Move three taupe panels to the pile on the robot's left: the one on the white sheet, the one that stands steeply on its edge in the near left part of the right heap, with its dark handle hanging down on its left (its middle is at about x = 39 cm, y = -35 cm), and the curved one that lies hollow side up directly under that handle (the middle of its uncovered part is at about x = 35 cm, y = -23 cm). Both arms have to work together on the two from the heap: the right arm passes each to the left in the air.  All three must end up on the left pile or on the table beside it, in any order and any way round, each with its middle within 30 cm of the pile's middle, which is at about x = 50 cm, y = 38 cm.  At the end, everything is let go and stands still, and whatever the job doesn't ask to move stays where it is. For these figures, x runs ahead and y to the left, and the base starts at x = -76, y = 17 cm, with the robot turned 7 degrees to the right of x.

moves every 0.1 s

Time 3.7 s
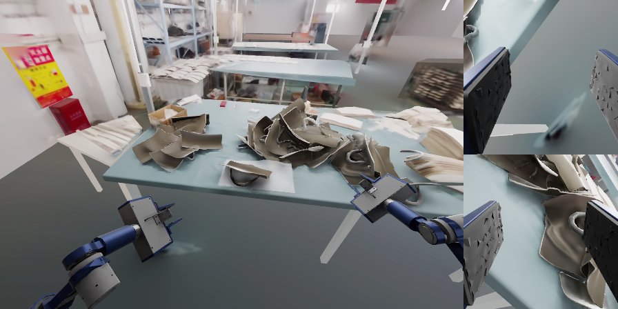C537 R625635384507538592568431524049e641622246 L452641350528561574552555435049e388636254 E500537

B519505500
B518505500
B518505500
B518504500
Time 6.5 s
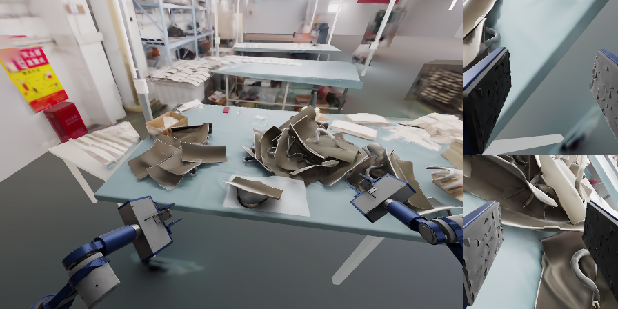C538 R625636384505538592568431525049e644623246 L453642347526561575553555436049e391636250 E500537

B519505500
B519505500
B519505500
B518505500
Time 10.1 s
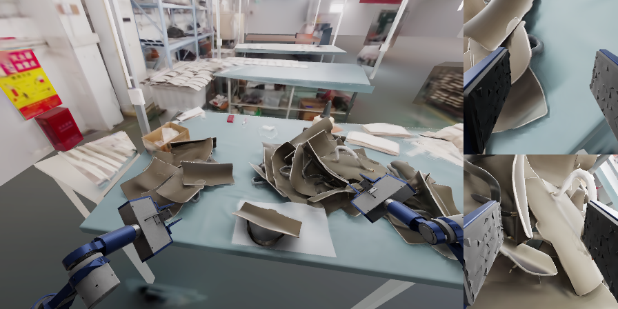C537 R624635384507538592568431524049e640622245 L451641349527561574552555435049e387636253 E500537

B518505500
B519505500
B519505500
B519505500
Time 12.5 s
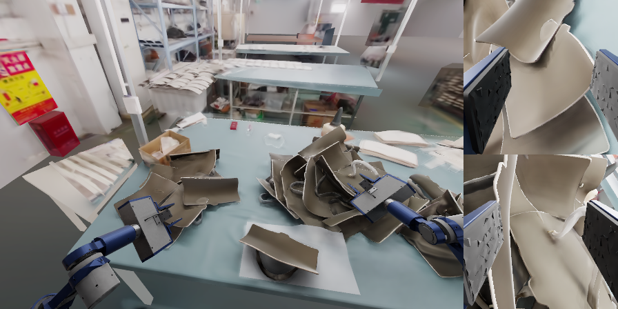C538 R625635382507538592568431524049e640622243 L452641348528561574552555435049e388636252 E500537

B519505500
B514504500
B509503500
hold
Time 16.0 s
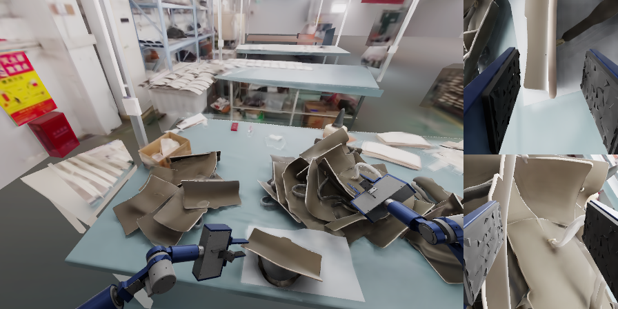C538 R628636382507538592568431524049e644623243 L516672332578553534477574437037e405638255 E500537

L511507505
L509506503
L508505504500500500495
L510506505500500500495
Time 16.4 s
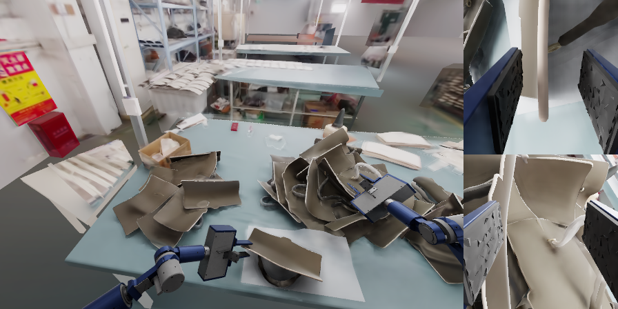C538 R628636382507538592568431524049e644623243 L520676333577554533476574436034e409638256 E500537

L510506505
L505503503500500500467
L501501501500500500467e505501497
L500500500500500500491e504501497
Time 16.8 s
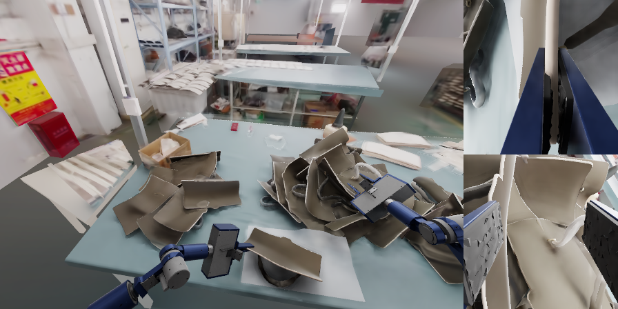C538 R628636382507538592568431524049e644623243 L522676335578553534476574437002e412638257 E500537

hold
hold
hold
L500491500
L500481500
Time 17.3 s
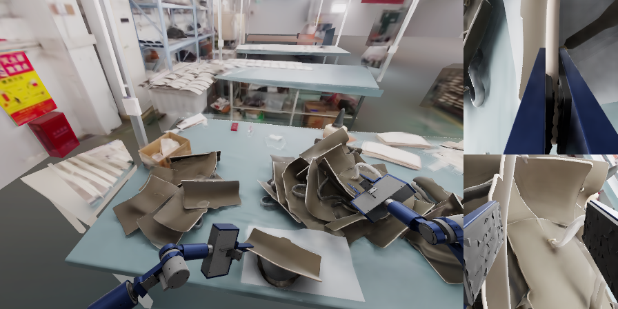C538 R628636382507538592568431524049e644623243 L521675334577554533476573437001e412638257 E500537

L500473500
L501467500
L501472501
L500480501
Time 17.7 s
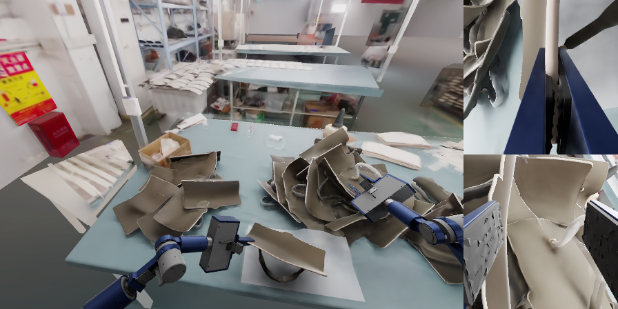C538 R628636382507538592568431524049e644623243 L522664334577555533476573436001e413637258 E500537

L500490500e506500498
L500497500e505501496
hold
hold
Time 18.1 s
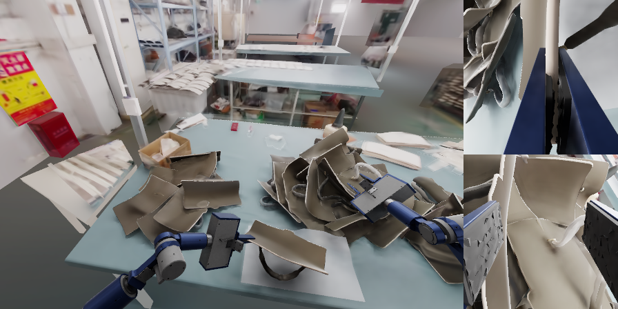C538 R628636382507538592568431524049e644623243 L522661335577554533475574437001e415637258 E500537

hold
L498501501500499501500e500500500
L491503505500497505500e499499502
L480505512501494509500e498499505
L470505518502490512500e496498506
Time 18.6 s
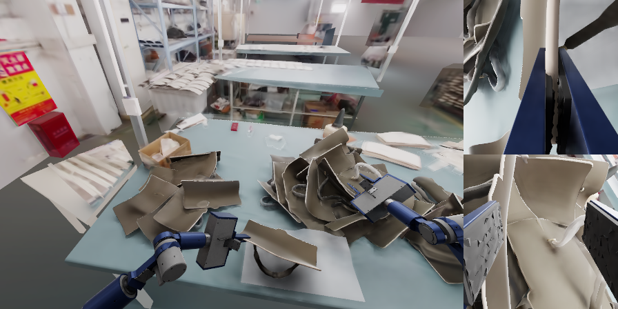C538 R628636382507538592568431524049e644623243 L516663338569561539473571435001e414637259 E500537

L461501526503486514500e496497509
L452495532505482514500e496497510
L447486534507479512500e494497510
L444477534509477510500e495496510
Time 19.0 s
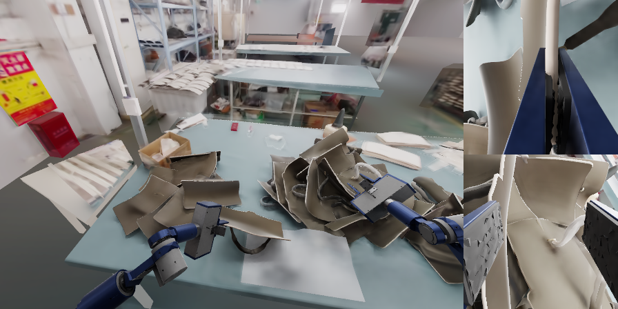C538 R628636382507538592568431524049e644623243 L495659351542568560479572433001e413636263 E500537

L444470532510475508500e496496510
L447466527510476505500e496496509
L455466520510480502500e496497507
L467473513508485500500e497498505
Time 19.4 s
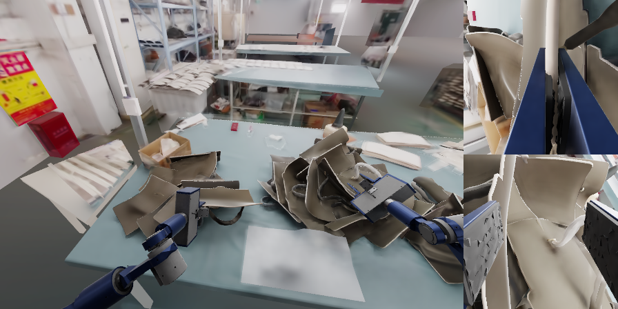C538 R628636382507538592568431524049e644623243 L476647361517561578495579439001e411634267 E500537

L481483507505491500500e498499503
L493493503502497500500e499499501
L498499501
hold
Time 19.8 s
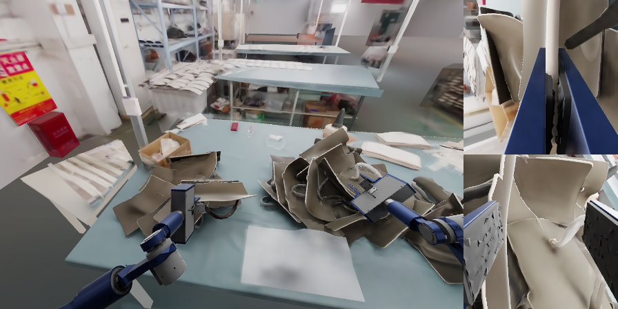C538 R628636382507538592568431524049e644623243 L471643363511557581499582442001e411634268 E500537

hold
hold
R499513500e493506496
R495538499501501500500e481514490
R492543497e479515489
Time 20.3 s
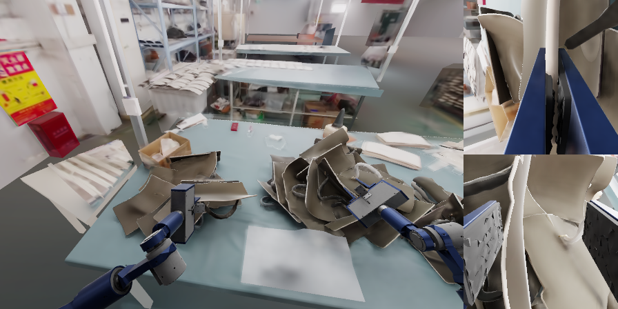C538 R626646381507538592568431523049e640626241 L471643363511557581499582442001e411634268 E500537

R494522498e489507495
R498504500
hold
hold
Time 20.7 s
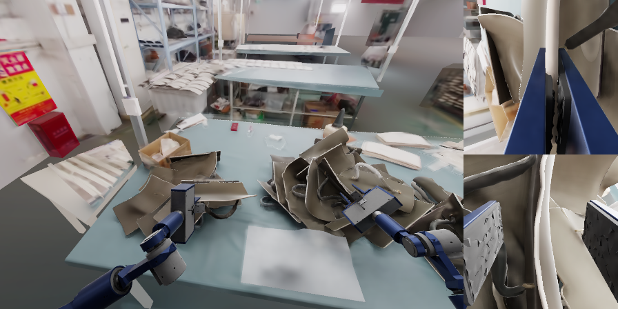C538 R625650381507538592569431523049e637628239 L471643363511557581499582442001e411634268 E500537

hold
R500500502500500500494 L500506500
R501501504500500500494 L499512500
R501502505 L499513500e509508481
R500502505 L499514500e513509478
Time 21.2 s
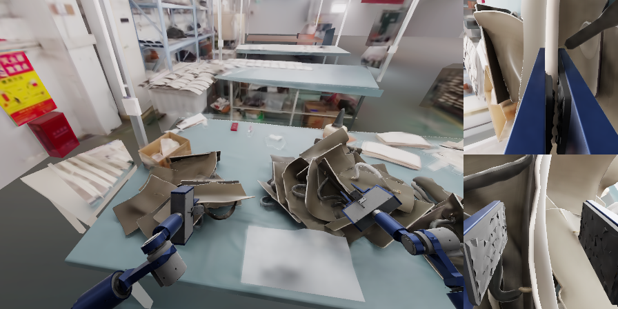C538 R625650382507538592569431523045e637628241 L470647364511557582498582443001e411636263 E500537

R500501505 L499516498
R500501504 L499511499
R500502505500500500495 L499511500e507504488
R501502508499500500495 L499513500e510504485
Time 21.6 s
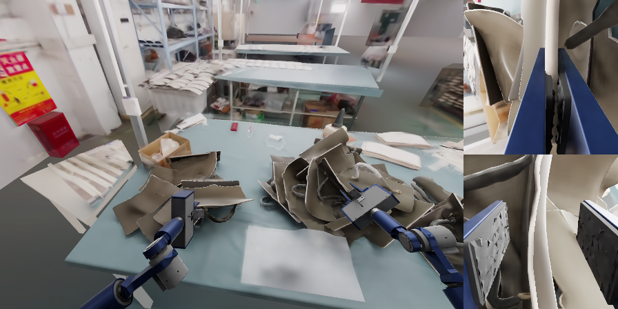C538 R625650385507538592569431523041e637628243 L470652364511557582499582443001e413638258 E500537

R501502509 L499515499
R501502508 L500515499499499500500
R501502508 L499514500
R500501505 L499507500
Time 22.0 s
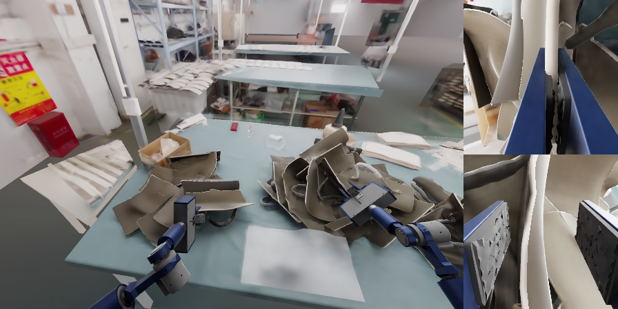C538 R626651388507538592568431523040e636627246 L470658363510558581499582442001e414638255 E500537

R500502507500500500494 L499507500e506502490
R501504512500500500494 L499510500e507502488
R501504513 L500512499
R501502508 L500507500
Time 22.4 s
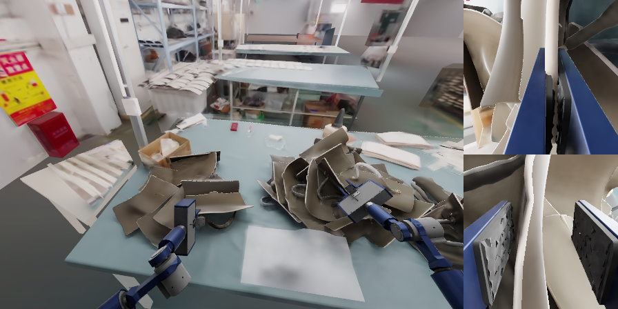C538 R627653392508539592568431523036e636627250 L469662363510558581499581442001e415639251 E500537

R500502507 L500507500
R500503510 L500511500
R501502507500499500465 L500508500500500500540
R500500502500499500465 L500502500500500500540
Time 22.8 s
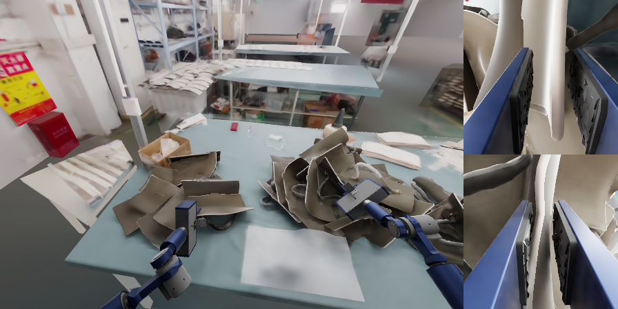C538 R627654395507538592568431524009e636626253 L470664364510557581500582443031e415639251 E500537

R500500500500500500489 L499500500500500501519
R500500500500500500494
R500500500500500500495 Le504501496
R500500500500500500495 Le503501496
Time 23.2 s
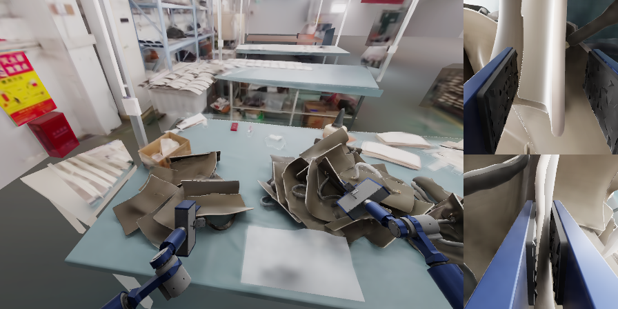C538 R627654395507538592568431523006e636626253 L469664364510557582499582443040e415639250 E500537

R498495499 L500497494
R497491498500498500495 L499492489
R496489497 L498488484
R496487497500498500495 L497486481
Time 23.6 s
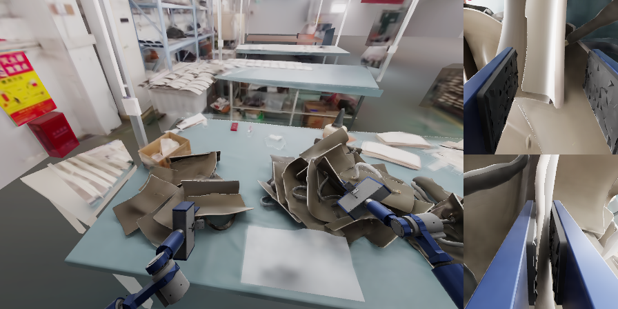C538 R625651394504539592568431526006e638625252 L469660359510557582500582443040e415640247 E500537

R496487497500497500495 L499485484500500500506
R497487498 L501483486500500500506e515501485
R497485498500498500495 L508476494501505498500e512500491
R496481498 L515469501503510496500
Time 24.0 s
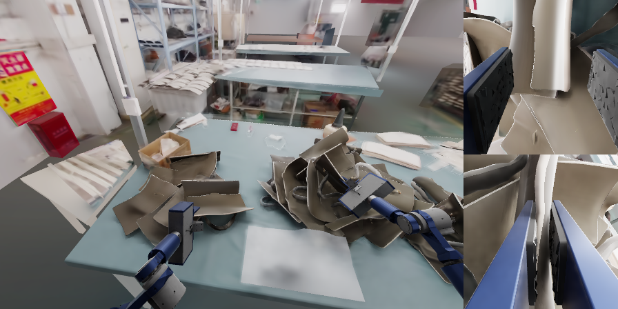C538 R623645393501539592567431529006e642622252 L472651354516556581499582443046e418640244 E500537

R496477499500499500495 L519463508505512496500
R495475500 L522461513505512496500
R496471500501499500495 L524457515505513496500e506495526
R495469499 L525455516505513496500e506493528
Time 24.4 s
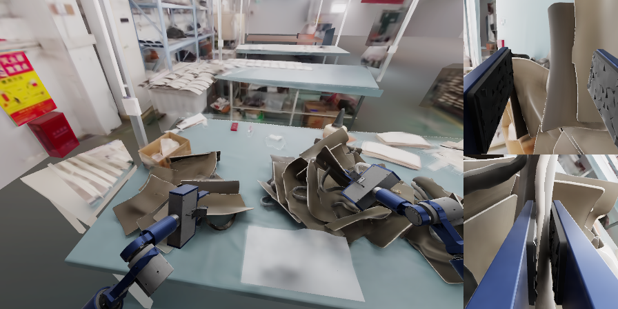C538 R621633392500539592566431529005e645619255 L481634359534549580492586450046e416638254 E500537

R495469499500499500495 L524456515505512495500
R495469499500498500495 L523457514505513496500
R495469499 L523458514505513496500
R495470499 L524457515506512495500
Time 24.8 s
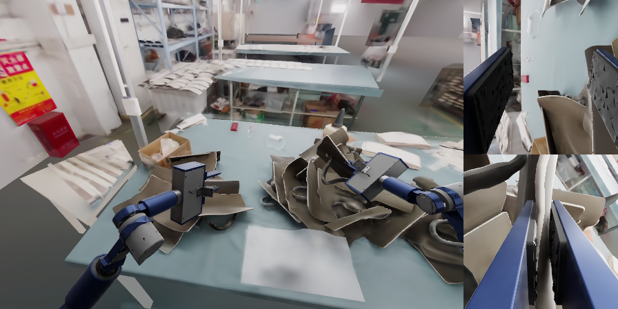C538 R619620392498539592566431531005e648615259 L492615364553540575491590458046e415633269 E500537

R496473500500499500495 L521461514505511496500
R496476500 L518464512504510497500
R497481500 L514473509504508497500
R498486500 L510480507503505498500
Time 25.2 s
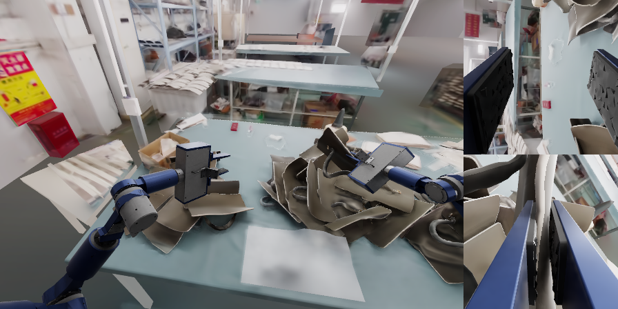C538 R617611392498540592565431531005e649612262 L499602369565533569489593465046e413627280 E500537

R499493500 L505489504
R500498500 L501496501
hold
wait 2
R495500501501498499495e500500499
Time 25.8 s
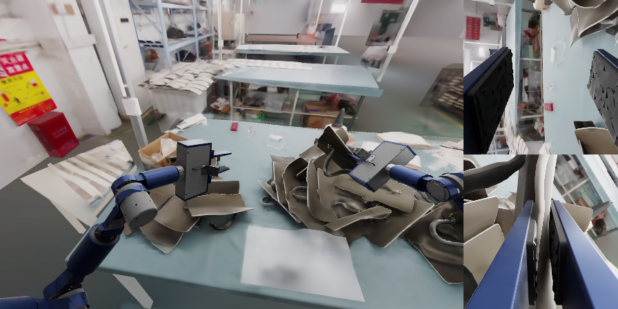C538 R617610392498539592565431531005e649611263 L500601369565533568489593466046e413626282 E500537

R484502504503495496495e497502501
R468504508505492493495e492504505
R451505510507488489495e488506509
R436503508509485486495e485506511
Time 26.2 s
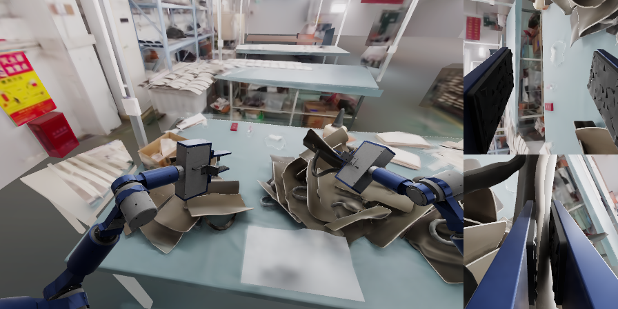C538 R604611395490533594553422533005e647613265 L500601370565533568489593466046e413626282 E500537

R423501503512482485495e483506512
R413497497514480484495e483506513
R407495489515479484495e482505514
R406493481517478484495e483504513
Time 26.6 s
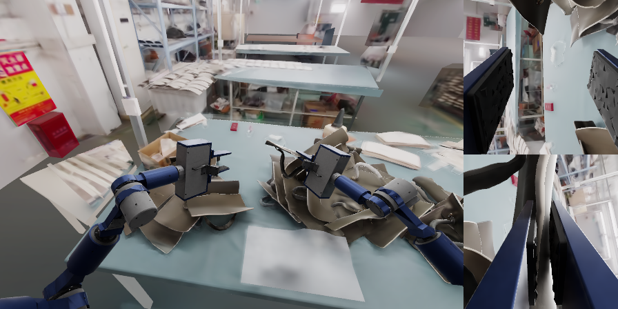C538 R563610393465517592519405525005e639615271 L500600370565533568489593466046e413626282 E500537

R413492474517480486495e485502512
R426492471515483489495e487501511
R443494474511486492496e490501508
R467496484507492496496e494500505
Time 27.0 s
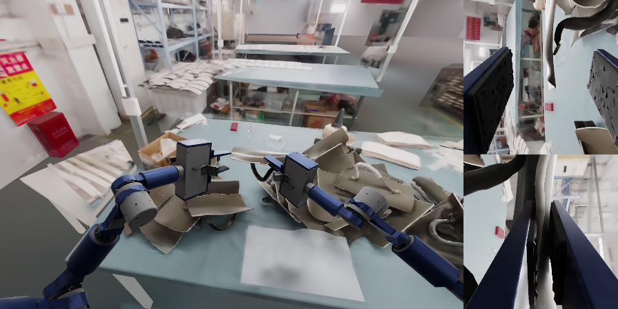C538 R534608382446506584500400507005e634616275 L500600370565533568489593466046e413626282 E500537

R488498494503497499496e498500502
hold
hold
hold
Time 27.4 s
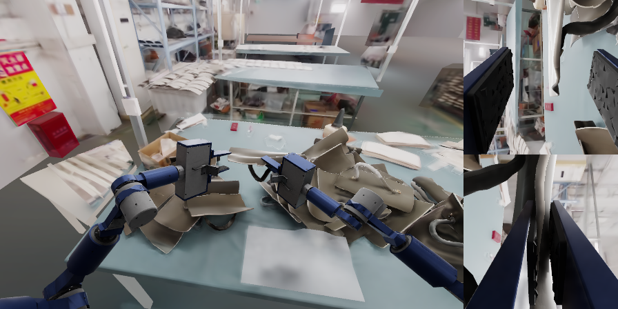C538 R532608381445506583499400506005e633616275 L500600370565533568489593466046e413626282 E500537

hold
L504503504500501500495
L508505508500501500495
L508504509
L507503507
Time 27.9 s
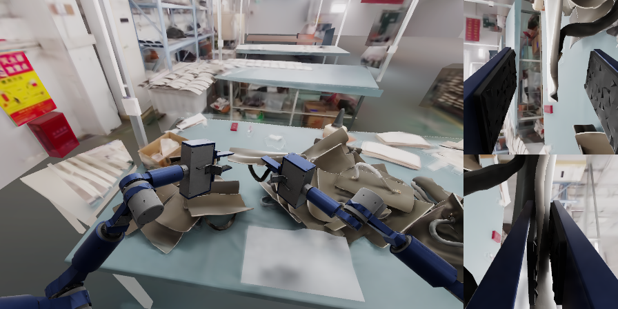C538 R532608381445506583499400506005e633616275 L502602372566533568489593466042e414625282 E500537

L506504506499500499490
L506503506499500499490
L505502506
L505503505
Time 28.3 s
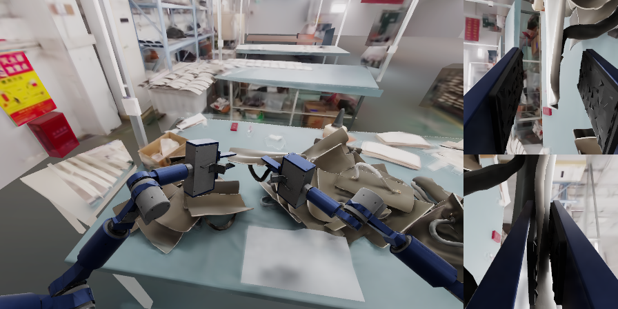C538 R532608381445506583499400506005e633616275 L505604375566533568490593465033e416624283 E500537

L505503505
L504502504
L503501503
L503501503500501499500
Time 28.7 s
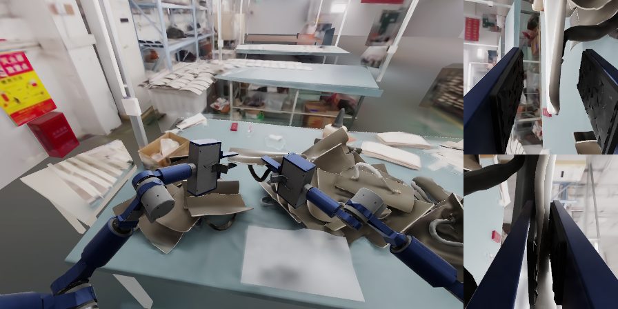C538 R532608381445506583499400506005e633616275 L507605377566533567490593465033e417624284 E500537

L503502503
L503502503
L503501503
L502501503
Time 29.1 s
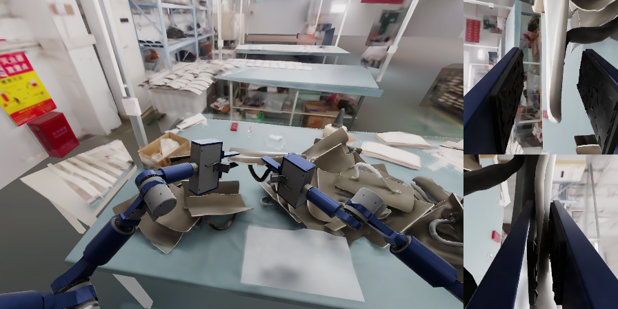C538 R532608381445506583499400506005e633616275 L508606378567532567490593465033e417624284 E500537

L503501503
L503501503
L502501502
L502502502
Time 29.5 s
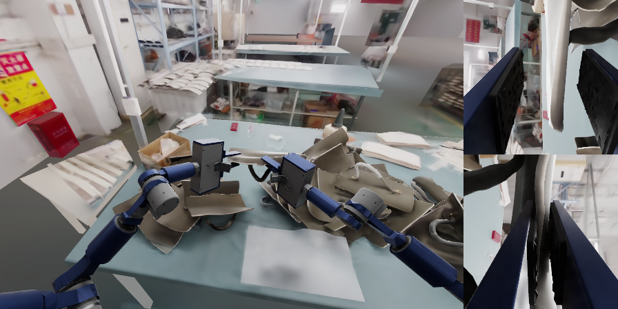C538 R532608381445505583499400506005e633616275 L509606379567532567490593465033e418623285 E500537

L503502503
L503501503499500500467
L502500502499500500467
L501500501500500500491
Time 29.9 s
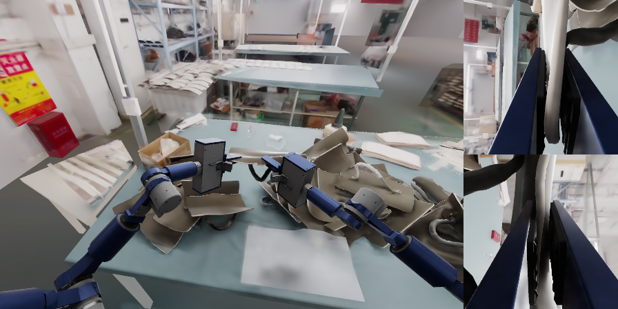C538 R532607381445505583499400506005e633616275 L510607380567533567490593464006e418623285 E500537

L501500500500500500495
L501500500500500500495
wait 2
R500500500500500500540
R500500500500500500540
R500500500499500500532
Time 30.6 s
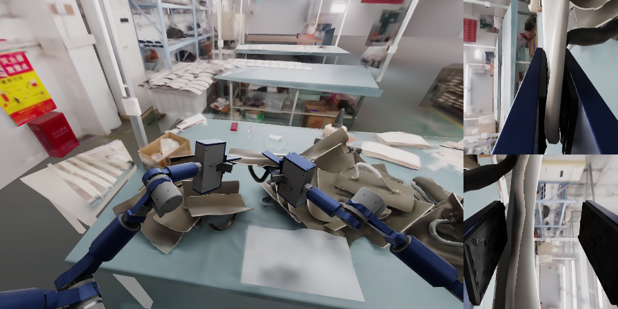C538 R532607381445505583499400505044e633616275 L510608381566534567489593464005e419623285 E500537

R500500500500500500512
hold
hold
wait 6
L494502505500499501496e498499501
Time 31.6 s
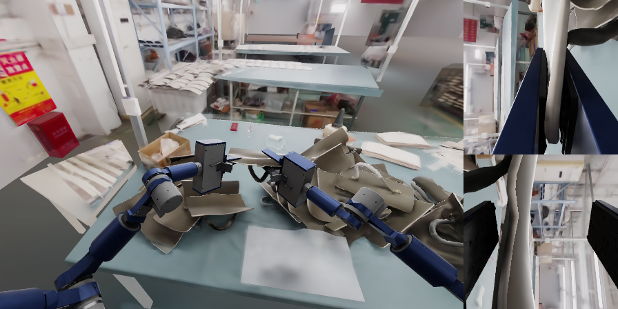C538 R532606381445505583499400505056e633615275 L509608381566534567489593464005e418622286 E500537

L478507519498496503496e495496505
L455513537496492507496e493491511
L434515549495489509496e491486516
L416515553492486510496e488482519
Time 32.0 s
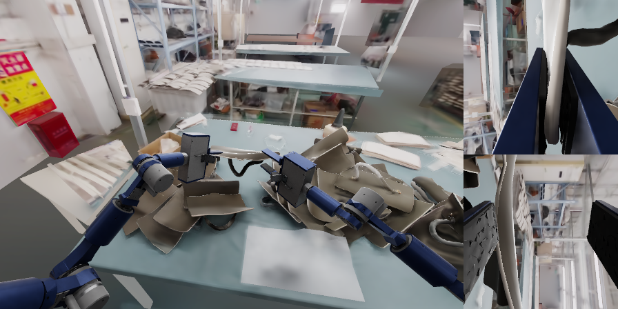C538 R532606381445505583499400505056e633615275 L487614397553545572485588456005e416618291 E500537

L403513552490485509496e487478521
L396508544488485506496e486475522
L397504532486486502496e486472521
L405500520486489497496e486471520
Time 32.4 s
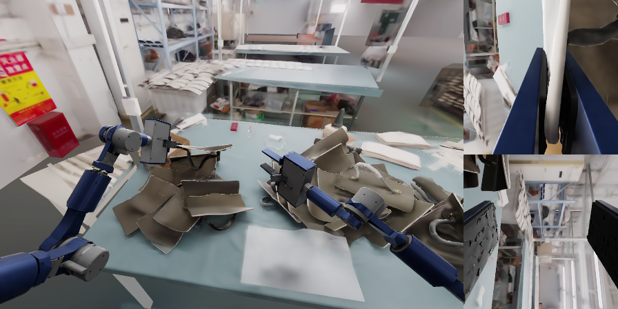C538 R532606381445505583499400505056e633615275 L443618414533563570490577436005e410607300 E500537

L417496508487491493496e487471518
L434491499488494491496e488471516
L452489494490498489496e489472514
L468485492493500487496e491474511
